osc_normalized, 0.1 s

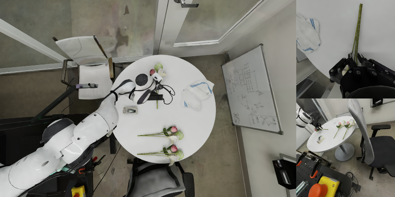R 703 426 42, 31 -2 -95, -95 6 -31, 29. Camera 622 292 961, 0 7 -100, 100 -8 0

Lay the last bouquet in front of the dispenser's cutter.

[0.003, 0.001, 0.005, 0.000, 0.000, 0.000, 1.00]
